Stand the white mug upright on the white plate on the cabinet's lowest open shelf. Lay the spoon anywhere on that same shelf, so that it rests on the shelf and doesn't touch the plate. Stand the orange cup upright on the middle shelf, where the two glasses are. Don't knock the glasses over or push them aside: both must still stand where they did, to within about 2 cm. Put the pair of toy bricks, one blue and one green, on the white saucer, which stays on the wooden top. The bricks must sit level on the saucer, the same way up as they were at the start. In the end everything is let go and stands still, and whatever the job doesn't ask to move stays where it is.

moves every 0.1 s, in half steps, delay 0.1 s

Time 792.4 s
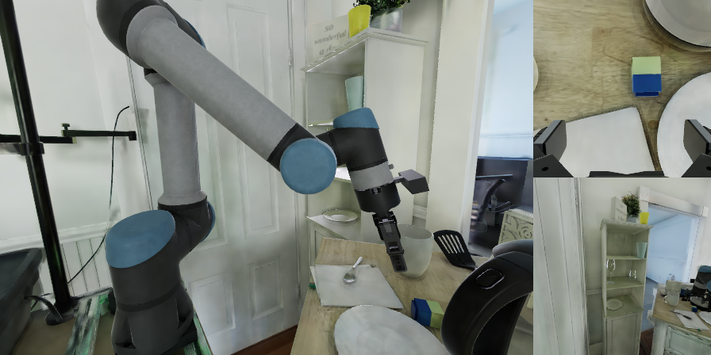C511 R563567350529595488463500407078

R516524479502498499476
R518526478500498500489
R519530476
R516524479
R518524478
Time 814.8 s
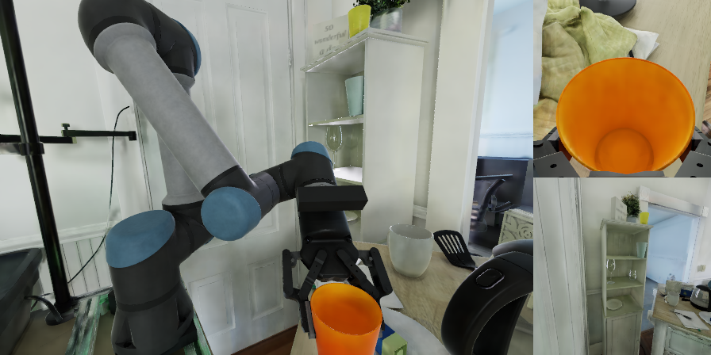C511 R519561303498565424400499502067

R503494501
R503496501
R502496499
hold
hold
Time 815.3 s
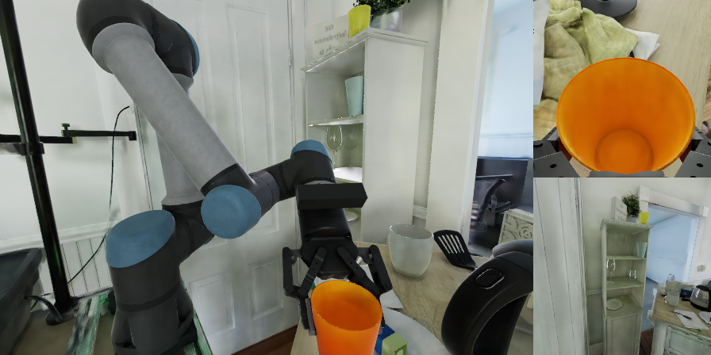C511 R519560303499565424400500502067

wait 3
R511500507500496500490
R545494530502482499490
R596484567506462500490
R655472621509436501490
R705458686511412502490
R673464664510424503490
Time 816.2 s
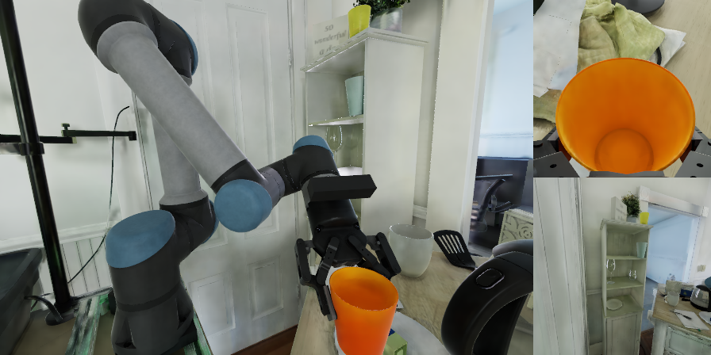C511 R529558310509566425401500488067

R692452725510408503490
R639464676507430502490
R656450751507408502490
R616462700504430500490
R629444785504406500490
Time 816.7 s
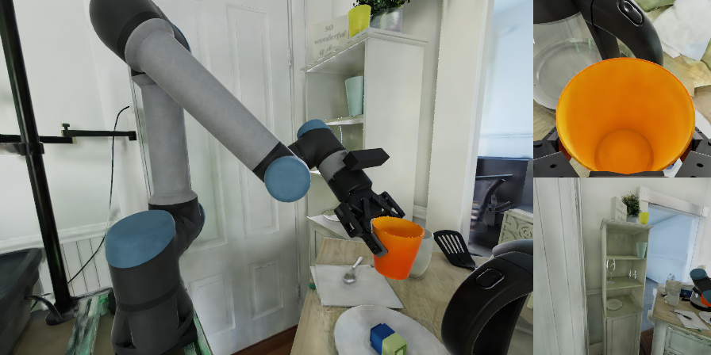C511 R555551339538569439415501447067

R592456728502426499490
R593438815501402497490
R562452750501424497490
R548434832500402496490
R530450760499424496490
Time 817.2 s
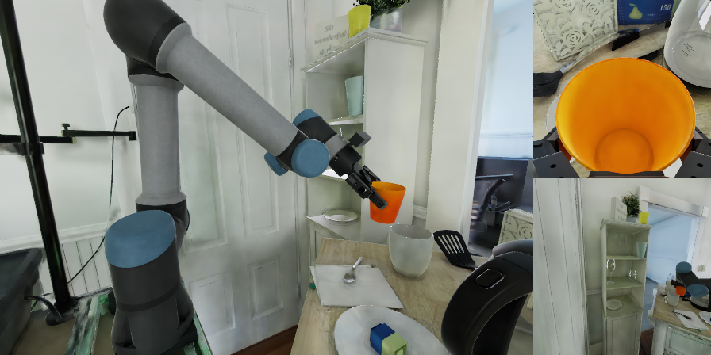C511 R571543378561570462446502416067

R505432831498406494490
R496448756498428494490
R467434814497412493490
R466452739498434494490
R439440780497422493490
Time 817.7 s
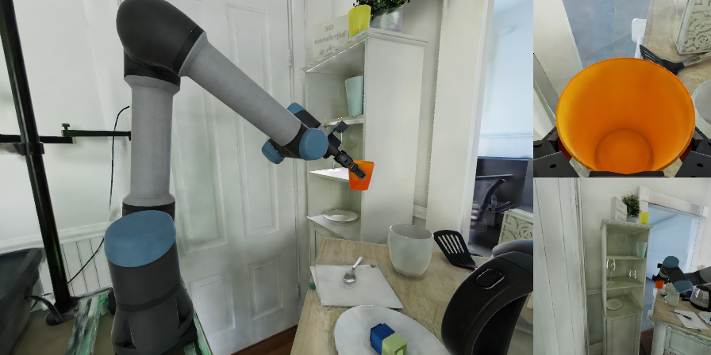C511 R573534422573567491486502401067

R447456710498442494490
R425450731499436492490
R417452722498438490490
R422458690499446492490
R441472638500462494490
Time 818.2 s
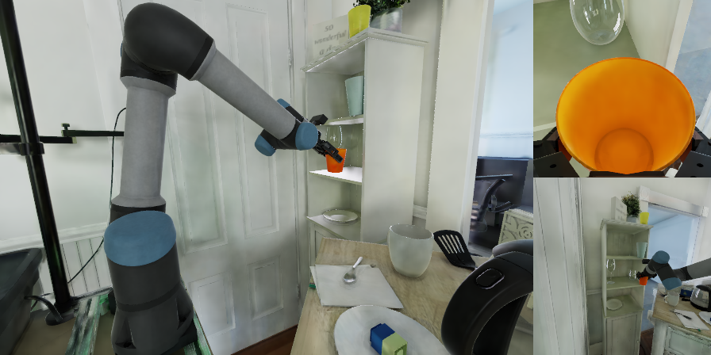C511 R564525457575564516520501402067

R461484585499476496490
R479494546499488498490
R489500523499494498490
R494502513
R498504507
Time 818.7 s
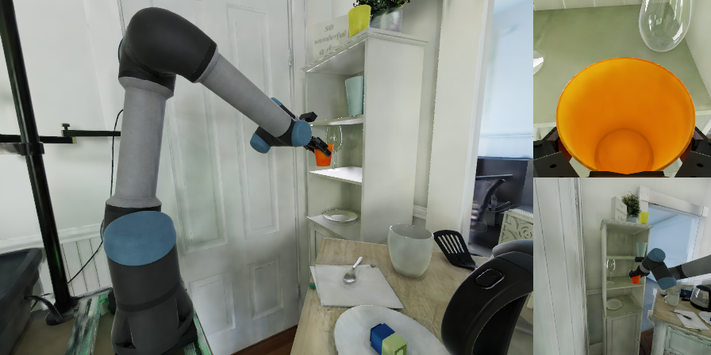C511 R558522470574562526533500405067

R500504504
R501504502
hold
hold
hold
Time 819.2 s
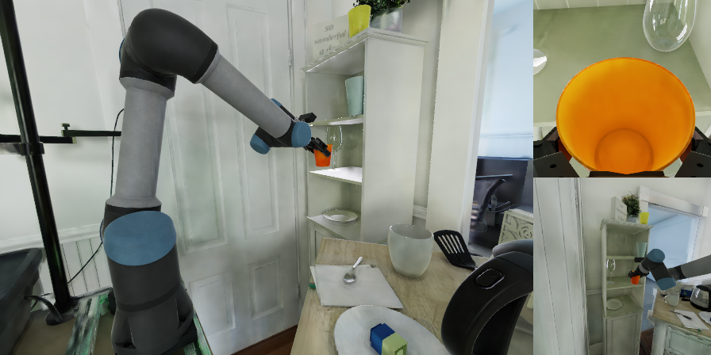C511 R557523471574562526533500406067

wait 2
R508504505
R518508513501498502490
R526510518
R526510518
R529510519
R531512520498498501490
R534514523
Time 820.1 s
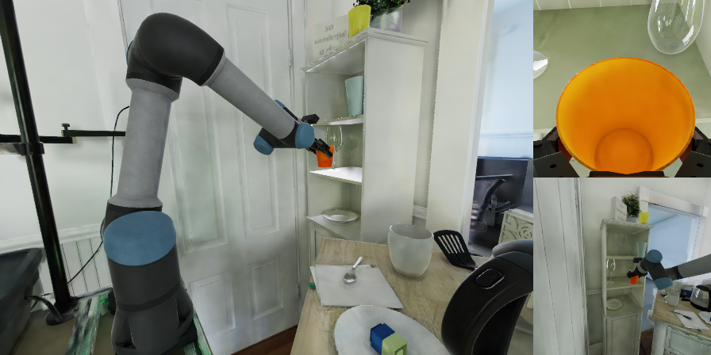C511 R561524474573563527534500406067

R529512519
R529514521499498503490
R530514523
R533516524501496502490
R529512519
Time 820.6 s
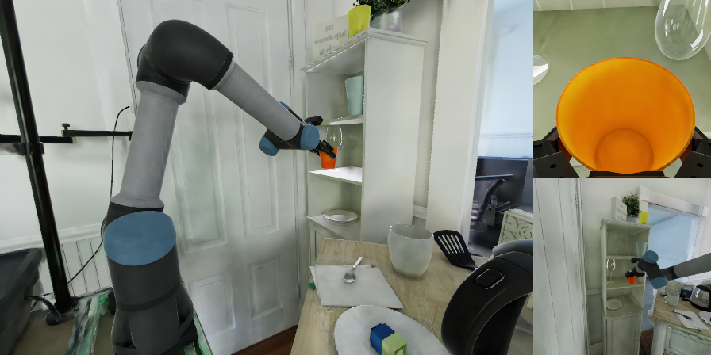C511 R565526477573563527535500406067

R529514521
R531514520
R534514523
R529512519498498501490
R531512520
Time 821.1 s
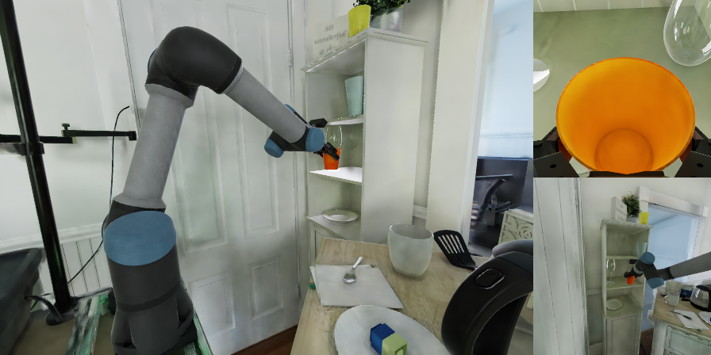C511 R569528480572563528536500407067

R532512522
R534514523499498503490
R529512519
R529514521
R529514519500498500490
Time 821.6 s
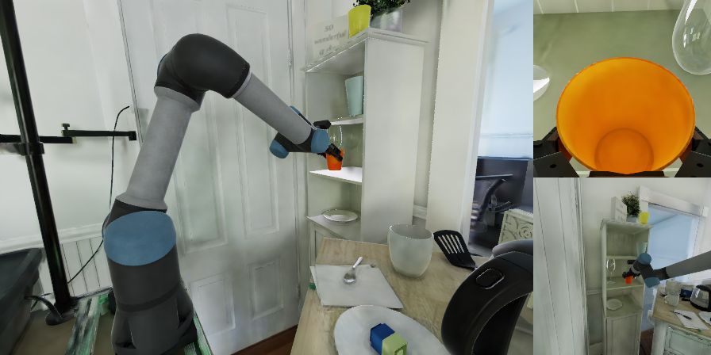C511 R574529484572564529537500407067

R529514521
R529514519500496500490
R529512519
R526512518
R525510516
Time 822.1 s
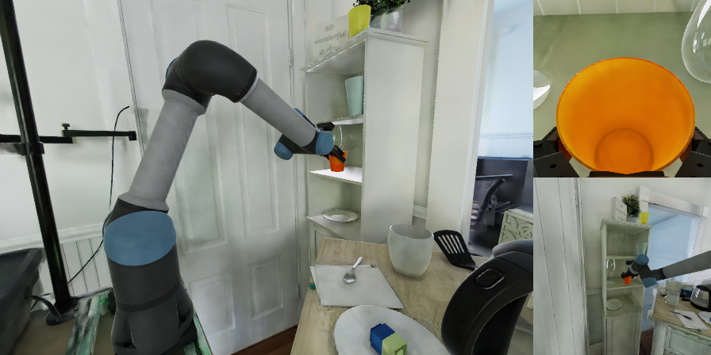C511 R578531487571564530538500408067

R523510515
R519510512
R517510511
R514510510
R514510508
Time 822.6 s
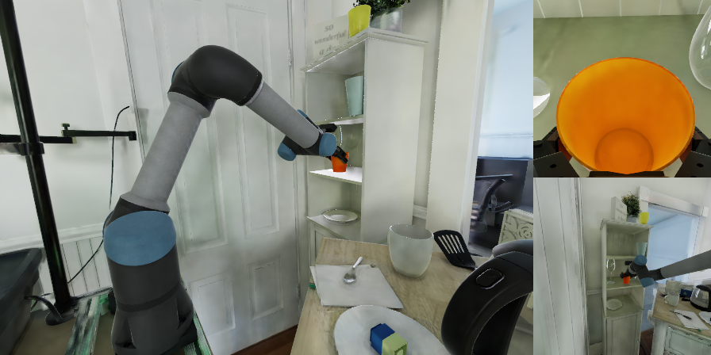C511 R581532489571564530539500408067

R512510508
R511508507
R511508507
R508508505
R508508505
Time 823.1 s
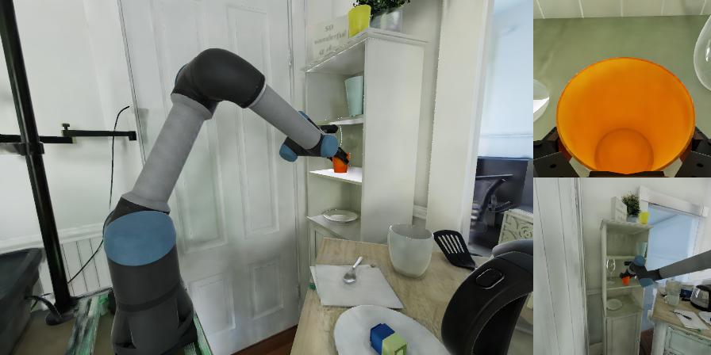C511 R583533490571564530539500408067

R508508504
R508508504
R508508504
R508506504
R506506504
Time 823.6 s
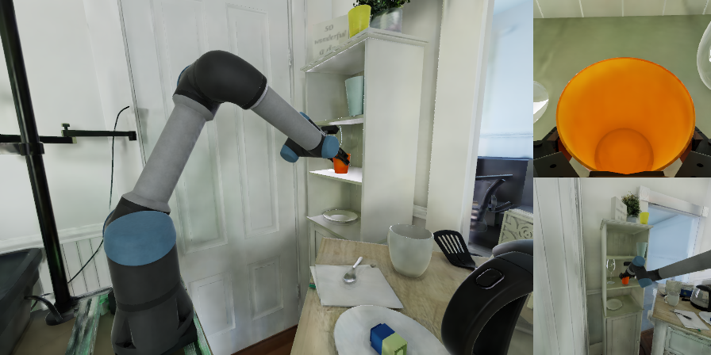C511 R584534491571564530539500408067

R506506504499498503490
R506506504
R506506504
R508506504
R508506504
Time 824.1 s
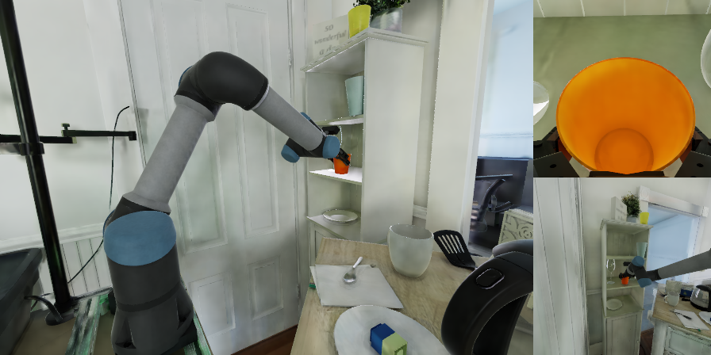C511 R584535492570564530540500408067

R505506502
R504504500
R503504501
R502504499
hold
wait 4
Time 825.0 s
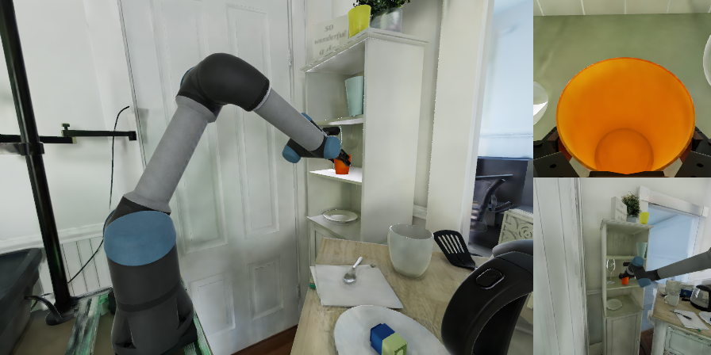C511 R585536492570565530540500408067

hold
R500498500500500500518
R500498500500500500518
R500498500500500500518
R500498500500500500518
R490494495500500500515
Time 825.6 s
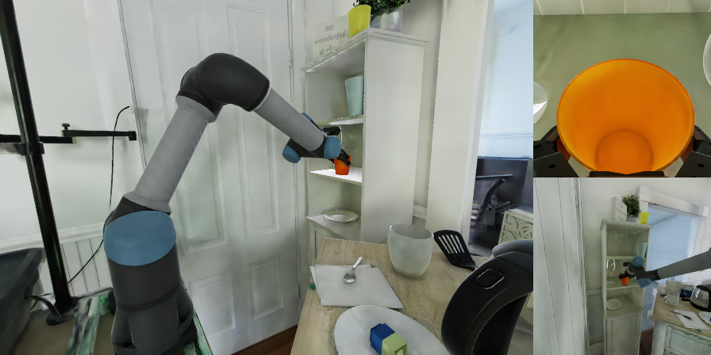C511 R585536492570565530540500408077

R479490491
R472486487
R464480484
R459476483
R458474484
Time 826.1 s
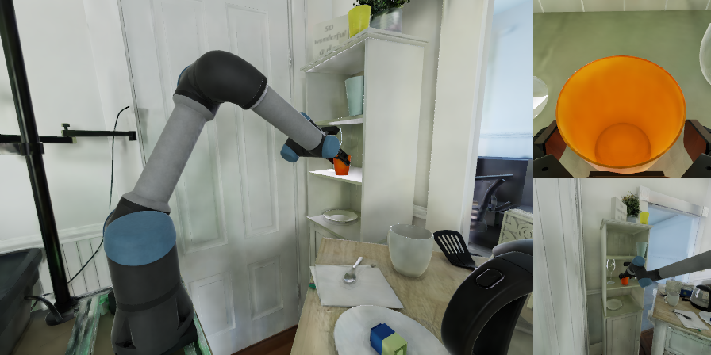C511 R583535491570565530540500408085

R457472482
R457472482
R457472482500498500500
R457472482
R456470480500496500500
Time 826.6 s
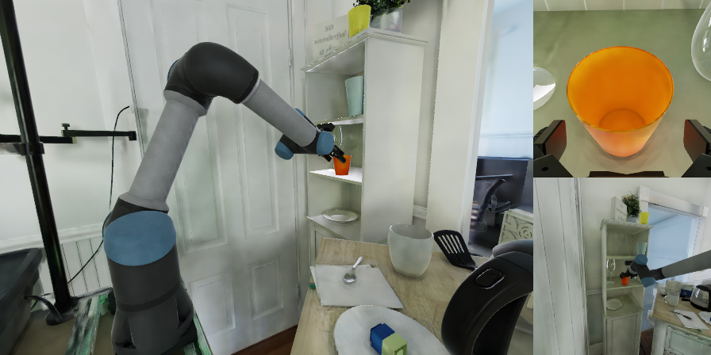C511 R577532488570565530540500408085

R459470481
R459470481
R459470481500496500500
R459472481
R456472480500496500500
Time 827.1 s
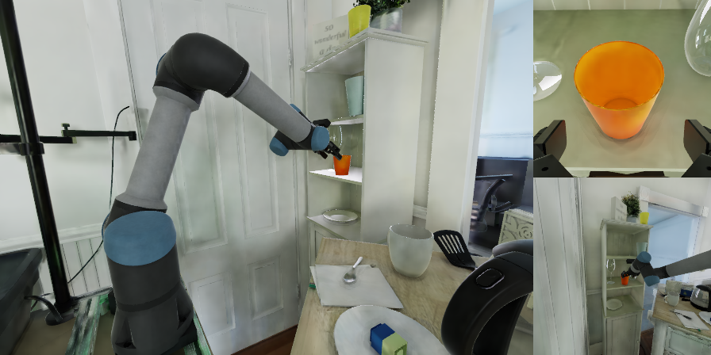C511 R572528485569565531541500409085

R456472480
R456472480500496500500
R457472482
R459472481500494500500
R459472481
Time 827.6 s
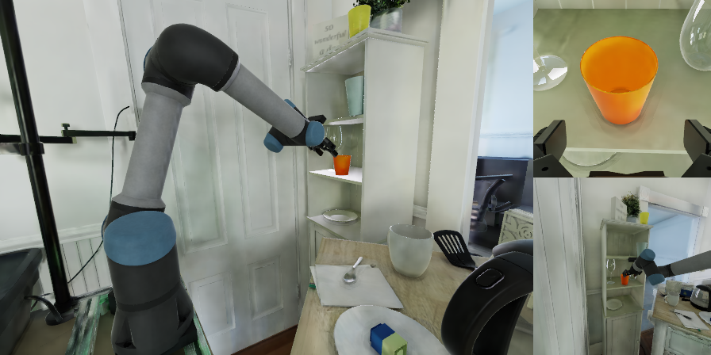C511 R566524482569565532543500410085

R467478485
R475484490
R485490493
R490492497
R493494498
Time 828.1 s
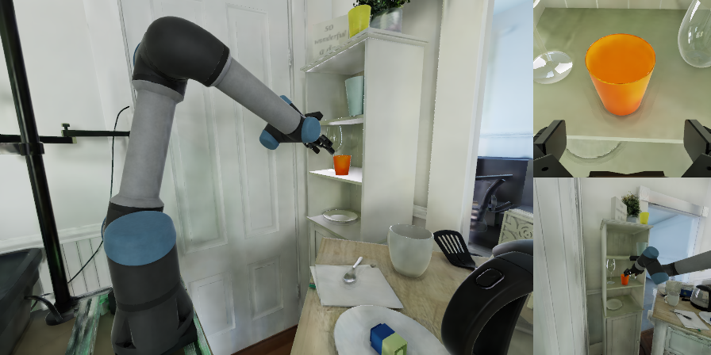C511 R562522480568565533544500410085

R493496498
R494496500
R496498500
hold
hold
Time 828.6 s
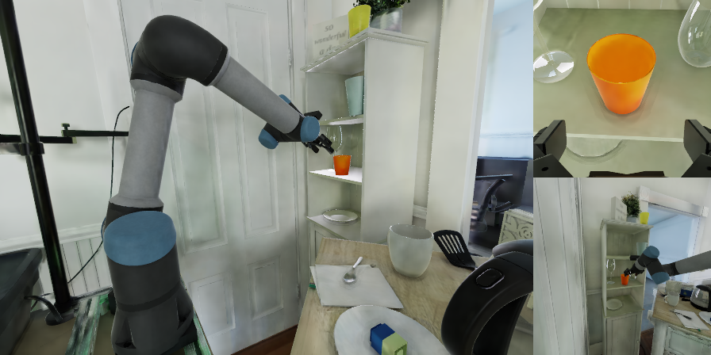C511 R561521480568565534545500410085

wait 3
R504504494499500503500
R513514478495498504500
R524532450489496506500
R537550416484492508500
R548572377478488510500
R553590341475484514500
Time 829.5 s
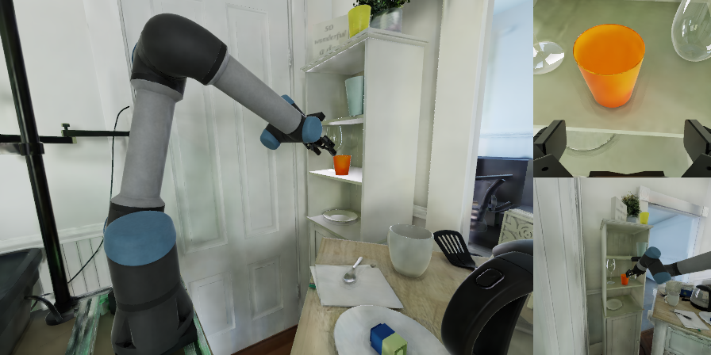C511 R564524475566568532546498411085

R552606309472480517500
R546620282472476521500
R531594326478482517500
R519600311481480518500
R504606300484478519500
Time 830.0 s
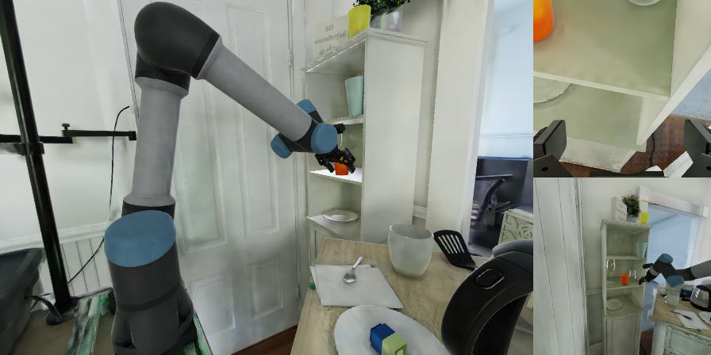C511 R571539449556577529555490417085

R489616278487474522500
R486592321492478518500
R471594316496476517500
R454594316501476515500
R437598310506474515500
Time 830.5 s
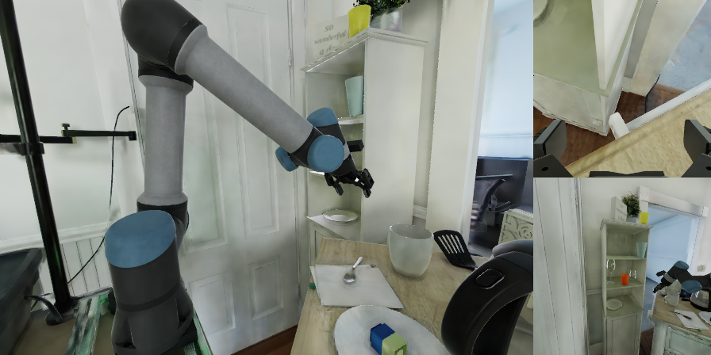C511 R570554420545584530566491425085

R422598309511474511500
R411590322515474507500
R406580341520478501500
R404568365522480496500
R408556387522484492500
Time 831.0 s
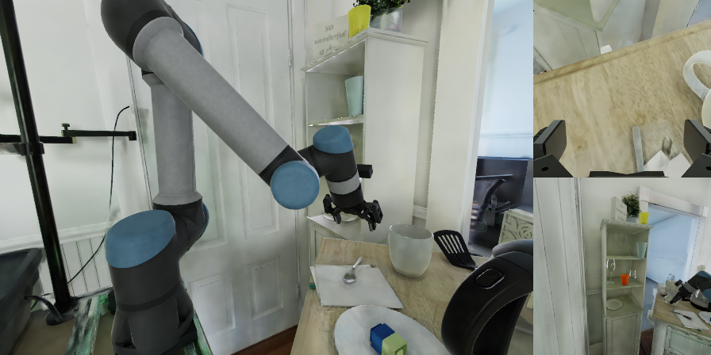C511 R558569392536585540576499435085

R416546408521488488500
R428536427520492486500
R440526443518494487500
R454520457515496488500
R468512471511498489500
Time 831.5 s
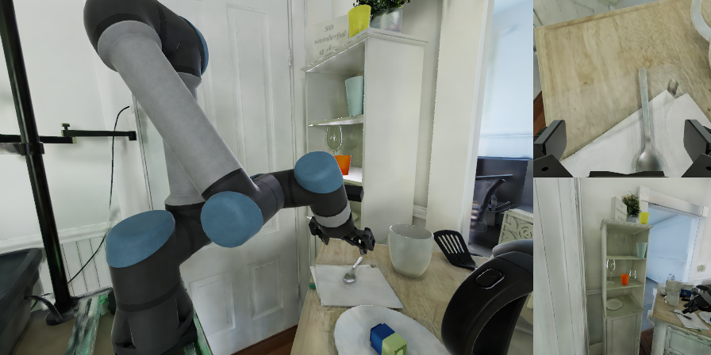C511 R546575379537578551580501440085

R480508482506500493500
R489504489
R493502494
R499502496
hold
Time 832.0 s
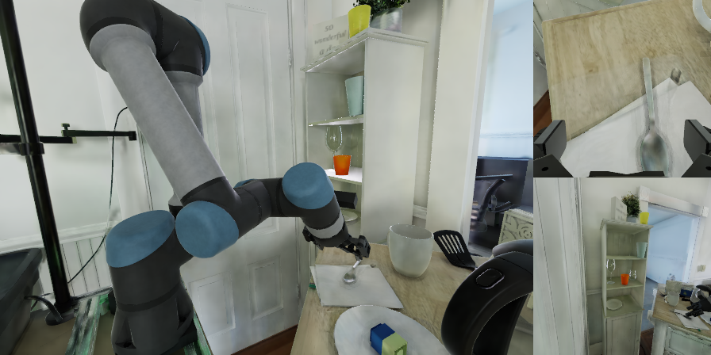C511 R543577376539575554581500441085

hold
hold
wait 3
R508508499500500500460
R518514497500500500460
R526518496500498500460
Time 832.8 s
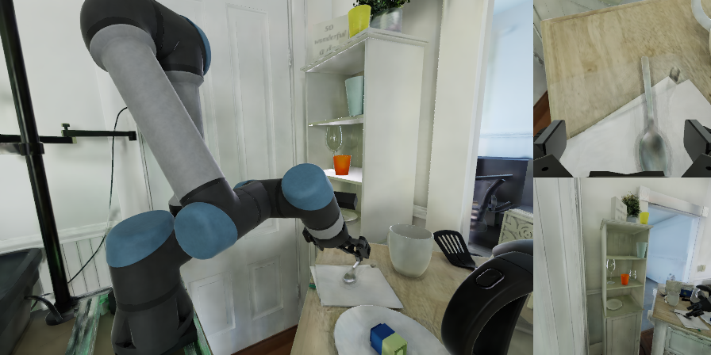C511 R543577376540574554580500440085

R531522497
R533522498500498500460
R532522499500500500471
R530520499500500500483
R526520501500500500483
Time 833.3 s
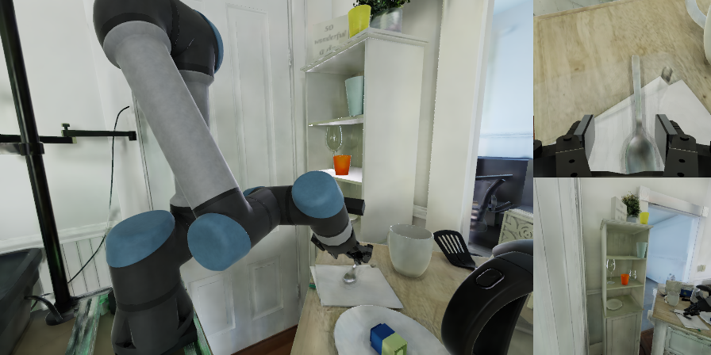C511 R547580375539574554581500441038

R523520504
R519518506
R517516506
R515516507
R514514508
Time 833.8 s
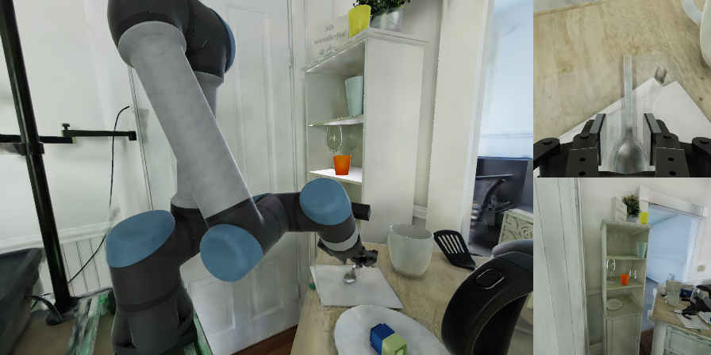C511 R550583376539574554581501441028

R513512506
R511510507
R508508505
R507508506
R507508506
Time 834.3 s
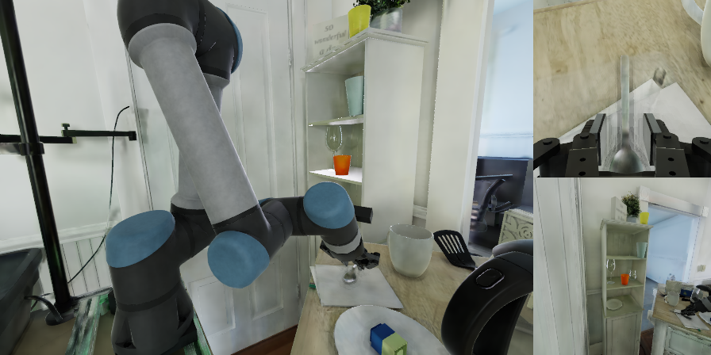C511 R552585377539574554581501441028

R507508506
R507506506
R507506506
R507506506
R506506504
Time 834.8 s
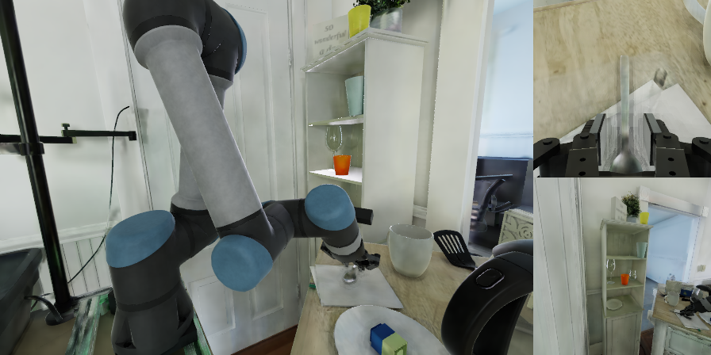C511 R553586378539574554581501441028

R504506505
R504504505
R504504505
R504504505
R506506504
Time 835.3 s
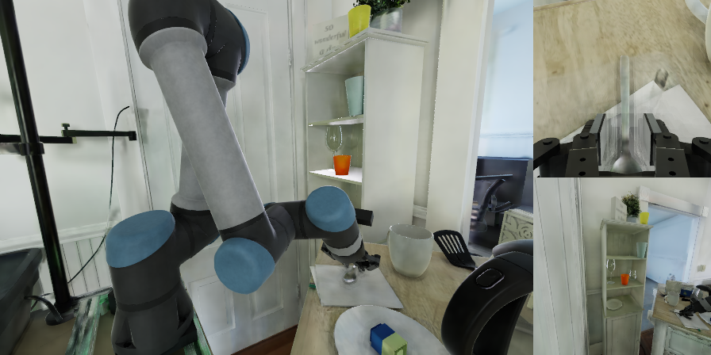C511 R553587378539574554581501441028

R506506504
R506504504
R503502503
R503500503
hold
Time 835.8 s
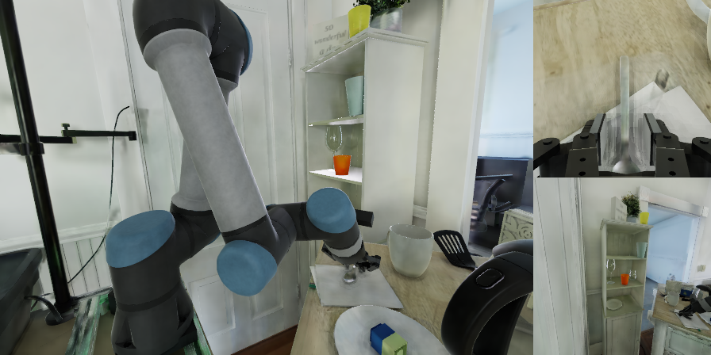C511 R554588379539574554581501441028

hold
R503500501500500500472
R502500499500500500472
R500500500500500500472
hold
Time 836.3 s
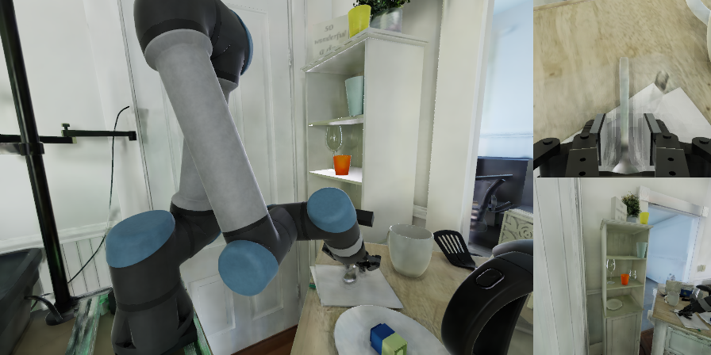C511 R554588379539574554581501441021

R500500500500500500486
R500500500500500500494
R500488500500500500494
R501476502500500500494
R501470502
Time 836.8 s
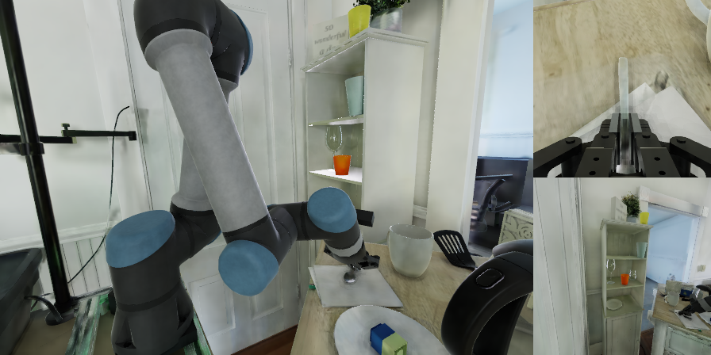C511 R554588379539574554581501441006

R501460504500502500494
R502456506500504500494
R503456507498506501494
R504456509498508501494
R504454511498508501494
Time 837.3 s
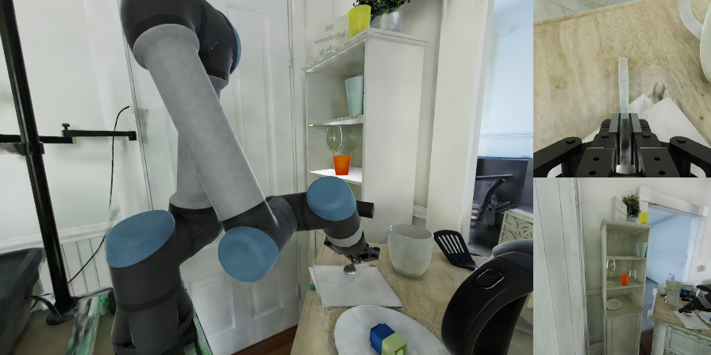C511 R554583380540575554580501440004

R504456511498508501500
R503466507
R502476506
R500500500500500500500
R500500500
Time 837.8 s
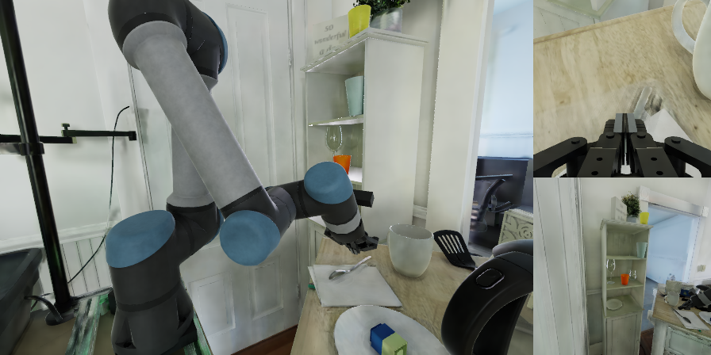C511 R555578381541575552578501437001

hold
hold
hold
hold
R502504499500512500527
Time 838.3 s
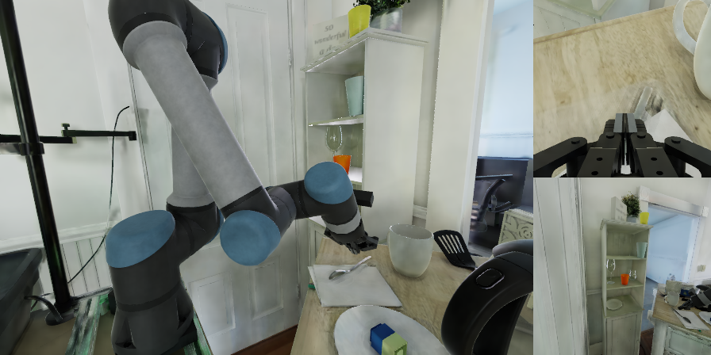C511 R555578381541575552578501437001

R502510499500524500527
R504516500500540500527
R503522503502550499527
R503526503501556497514
R504526505501560497500
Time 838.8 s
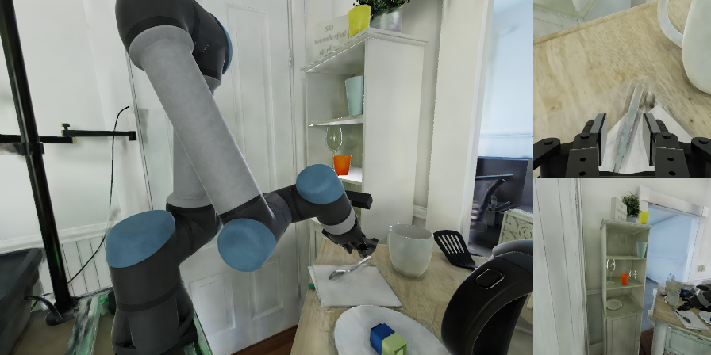C511 R556580381549575544566500425028

R505526507501550497500
R505524507501538497500
R507522508502526499500
R507520508500518500500
R507518508500514500500
